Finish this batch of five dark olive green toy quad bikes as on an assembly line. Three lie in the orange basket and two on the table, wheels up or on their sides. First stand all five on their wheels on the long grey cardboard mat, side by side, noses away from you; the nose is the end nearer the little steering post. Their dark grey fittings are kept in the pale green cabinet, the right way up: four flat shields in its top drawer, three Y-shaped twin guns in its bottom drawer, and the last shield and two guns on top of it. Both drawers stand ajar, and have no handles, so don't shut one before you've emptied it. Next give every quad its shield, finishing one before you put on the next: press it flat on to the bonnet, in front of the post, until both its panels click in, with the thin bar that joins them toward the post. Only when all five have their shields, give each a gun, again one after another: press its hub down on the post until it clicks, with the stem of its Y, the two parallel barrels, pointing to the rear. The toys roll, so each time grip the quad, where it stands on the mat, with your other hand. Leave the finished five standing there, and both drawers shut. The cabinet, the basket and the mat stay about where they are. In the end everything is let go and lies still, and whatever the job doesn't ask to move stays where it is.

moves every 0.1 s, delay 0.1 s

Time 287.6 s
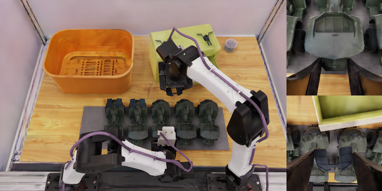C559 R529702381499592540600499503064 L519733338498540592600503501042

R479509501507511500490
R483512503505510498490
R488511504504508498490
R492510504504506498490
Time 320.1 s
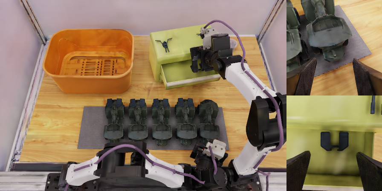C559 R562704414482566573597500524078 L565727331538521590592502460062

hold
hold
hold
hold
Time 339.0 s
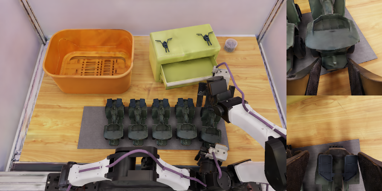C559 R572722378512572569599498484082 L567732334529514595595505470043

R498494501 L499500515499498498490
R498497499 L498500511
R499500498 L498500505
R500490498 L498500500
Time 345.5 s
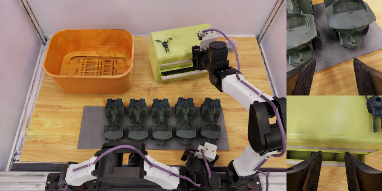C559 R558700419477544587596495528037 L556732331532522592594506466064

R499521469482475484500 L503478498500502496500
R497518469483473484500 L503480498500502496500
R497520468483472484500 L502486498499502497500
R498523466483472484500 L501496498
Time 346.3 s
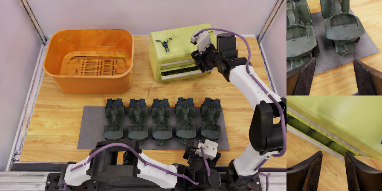C559 R558698413457560568568472568037 L558725331535521591593501464064

R497530463483472484500 L499505500
R497530465484472484500 L499505500
R497529466484472484500 L499505501
R496530467485473484500 L499505501
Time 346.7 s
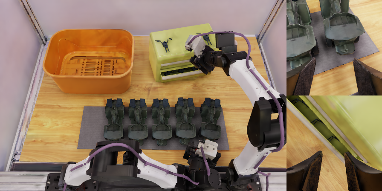C559 R557700411453568556545464582037 L558725331535521591593501464064

R495530468485473484500 L499504501
R492531471486472484500 L499504501
R490531475487472484500 L499504500
R486532479488472484500 L500504500
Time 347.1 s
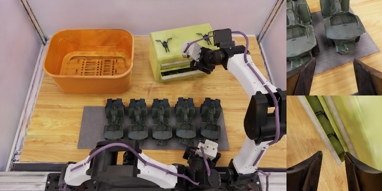C559 R558703412454576546520458589037 L557725331535521591593502464064

R483532481489473484500 L500503500
R486528479488479487500 L500503500
R491529477488485490500 L500503500
R496528476488489492500 L500502500
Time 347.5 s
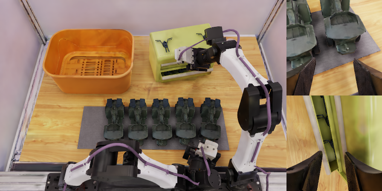C559 R553707415454580538496455589037 L557725331535521591593502464064

R497527477487492493500
R497528477487493493500
R496527478487494494500
R495528477487494494500
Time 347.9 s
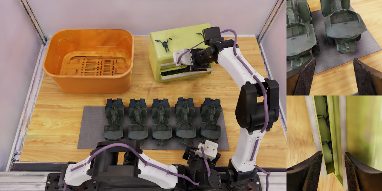C559 R553709416455581537489454588037 L557726331535521591593503464064

R494531479487494494500
R494532480487495494500
R494531478487495495500
R495531476486496496500
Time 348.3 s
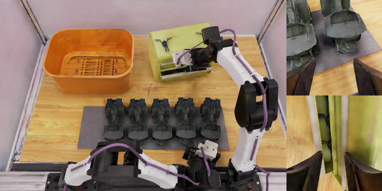C559 R553709417456582537486453587036 L557726331535521591593502464064

R495531475485497496500
R495531475485497497500
R495531475485498497500
R496530475485498497500
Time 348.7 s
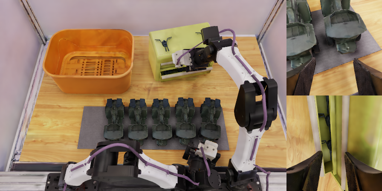C559 R552709418456582537484453587036 L557726331535521591593502464064

R497530475485498497500
R497530474485498498500
R497530474485498498500
R497530474485499498500
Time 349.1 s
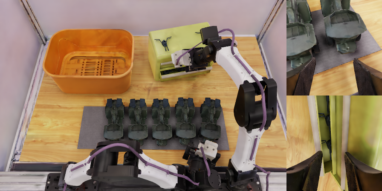C559 R552709418457582537484452586036 L557726331535521591593502464064

R497530474485499498500
R497530474485499498500
R497530474485499498500
R500500500500500500500 L500500500
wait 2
R500502498
R500501497
R500501497
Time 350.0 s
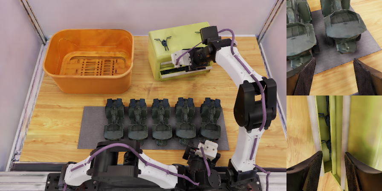C559 R552709418457582537483452586036 L557726331535521591593502464064

R500501497
R500501497
R500501497
R500501497
R500501497
R500501497
R500501497
R500501497
R500501497
R500501497
R500501497
R500501498
R500501498
R500501498
R500501498
R500501498
R500501498
R500501498
R500501498
R500501498
hold
R501498501
R502495503
R502495503
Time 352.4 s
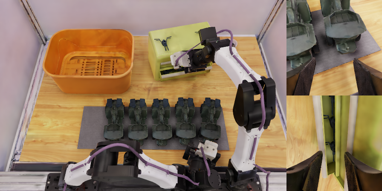C559 R551711417457583535482454587036 L557726331535521591593502464064

R502495503
R503495498
R504494492
R505495487
R505494484501500500500
R503492488500499501500
R500494493498499501500
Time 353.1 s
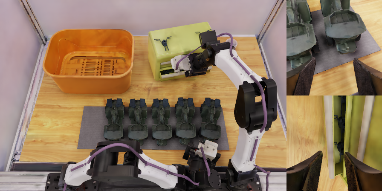C559 R552713413457584533482457588036 L557726331535521591593502464064

R499501495495498500500
R498503497494498500500
R497505500494498501500
R497510501495498501500
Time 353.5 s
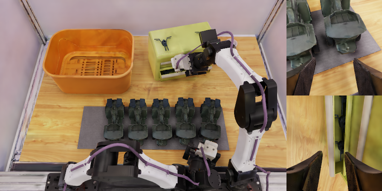C559 R552712413458585530482459589036 L557726331535521591593502464064

R497512500495498501500
R497509502497498501500
R497505503
R497501502
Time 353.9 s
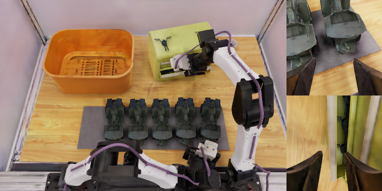C559 R552716414458587527481463591036 L557726331535521591593502464064

R498500501
R498499501
R498500501
R498500500
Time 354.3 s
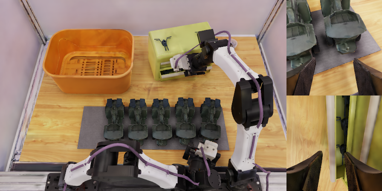C559 R552715414458586527481462591036 L557726331535521591593502464064

hold
hold
hold
hold
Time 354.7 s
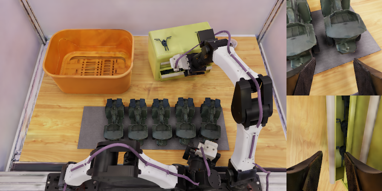C559 R551715414456586526480463591036 L557726331535521591593502464064

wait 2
R499504501499500500500
R499509502498499500500
R498513502
R498515501498499499500
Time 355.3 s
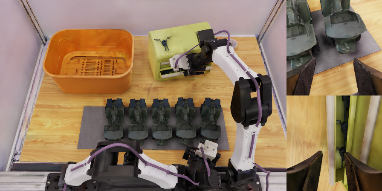C559 R551717414456586524480464591036 L557726331535521591593502464064

R498514500
R499513501499499500500
R500514501
R500515501
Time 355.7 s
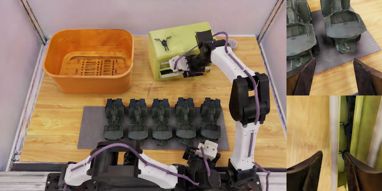C559 R550720414456587522479466592036 L557726331535521591593502464064

R500515501
R500515500
R500517499
R500518499
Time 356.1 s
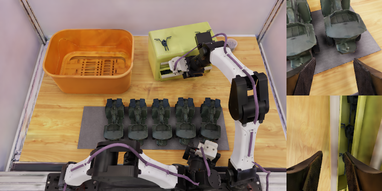C559 R550722415456587523479466591036 L557726331535521591593502464064

R501515499
R501512499
R501509499
R500508498
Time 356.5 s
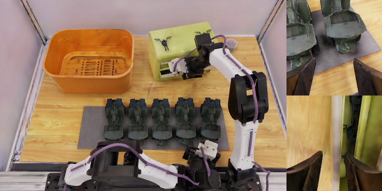C559 R550724415456587522479466591036 L557726331535521591593502464064

R500508497
R500507497
R500503499
R500500501
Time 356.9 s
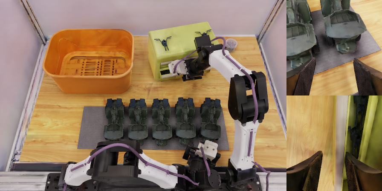C559 R550726414456587522478466592036 L557726331535521591593502464064

hold
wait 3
R501499497
R502499495501500500500
R502499491
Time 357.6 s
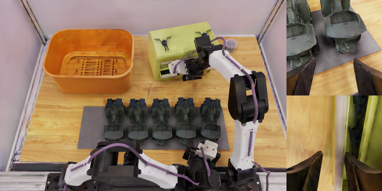C559 R550727414456587522478466591036 L557726331535521591593502464064

R503496487
R505492478498500499500
R507488471497501499500
R508486468495501499500
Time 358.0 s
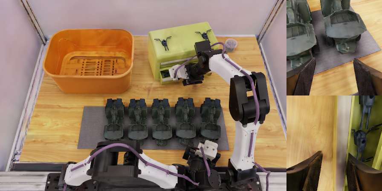C559 R551730410456588520478468592036 L557726331535521591593502464064

R509485465493501498500
R508484468494501498493
R507484470494500498493
R507486471495500499493
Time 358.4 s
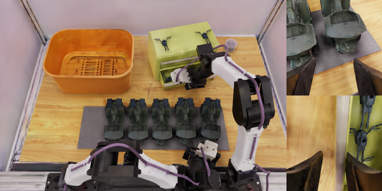C559 R553729402458589515478473594031 L557726331535521591593502464064

R507486474496501499500
R506488474497500499500
R506489475
R505489481
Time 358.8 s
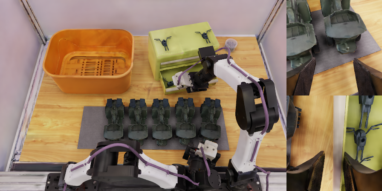C559 R554728396458590513478476594029 L557726331535521591593502464064

R504489486
R502480490
R502471492
R502461493
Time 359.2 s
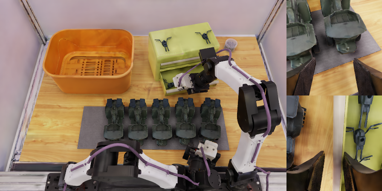C559 R555728395458590513478475594029 L557726331535521591593502464064

R502453495
R497448498
R492446500
R488458503500500499540
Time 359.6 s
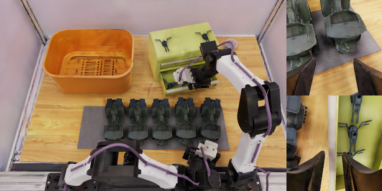C559 R554717397458590513477476594029 L557726331535521591593502464064

R487473502499501499540
R486489499497501499533
R489499498496502498506
R491500501497502498500
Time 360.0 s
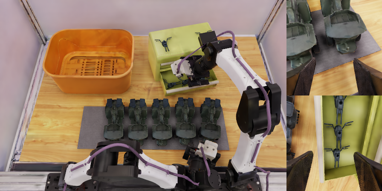C559 R550710399457589514477474594071 L557726331535521591593502464064

R492497503498502498500
R492494505
R493494506
R494495504
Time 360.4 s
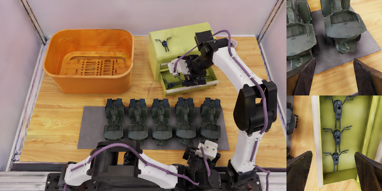C559 R548710400457589514477474594071 L557726331535521591593502464064

R497496501499502498500
R499497499499502498500
R500496499499502498500
R500496499
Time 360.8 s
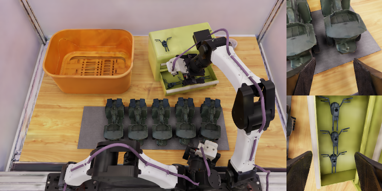C559 R547710401456589514477474594071 L557726331535521591593502464064

R500496499
R500497499
R500498499
hold
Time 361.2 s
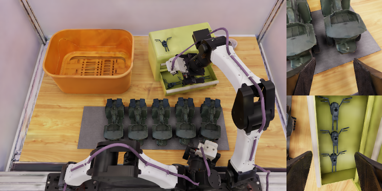C559 R547709401458589514478475594071 L557726331535521591593502464064

hold
hold
hold
hold
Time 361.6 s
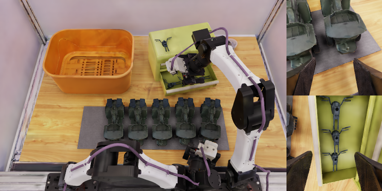C559 R547709400459590513478476595071 L557726331535521591593502464064

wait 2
R489505504495500500460
R481510507491500499460
R476513508488500499469
R483514499489500498500
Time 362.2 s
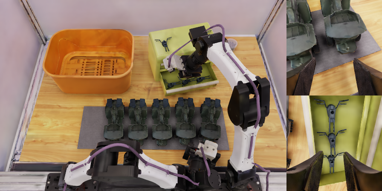C559 R542711405459591510477479595032 L557726331535521591593502464064

R490512493490501499500
R494508493492502499500
R493506498494502500500
R492508500494501500500
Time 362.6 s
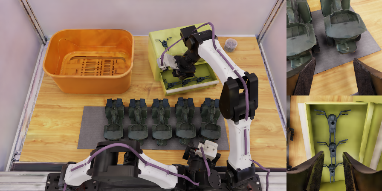C559 R539714405460592504478486597031 L557726331535521591593502464064

R493510498494500500500
R493508497494500500500
R494507497495500500500
R493506497495500500500
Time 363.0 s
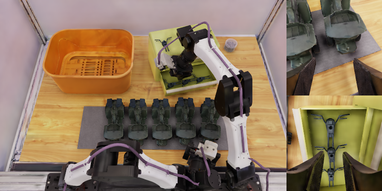C559 R537717406461592500478491597031 L557726331535521591593502464064

R494505496496500501500
R496503496496500501500
R498501495497501501500
R498500496
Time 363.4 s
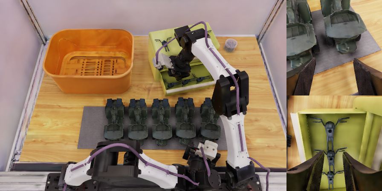C559 R536718406462592499478493597031 L557726331535521591593502464064

R498500495
R498500496
R498500496
R498500496
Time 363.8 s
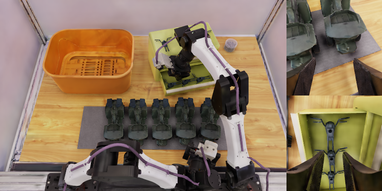C559 R536718406462592498479493598031 L557726331535521591593502464064

R498500497
R498500497
R499500498
hold
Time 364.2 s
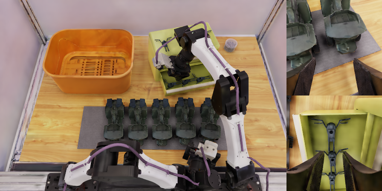C559 R536718405461592498479494598031 L557726331535521591593502464064

hold
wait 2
R498509498
R496517498
R493522499
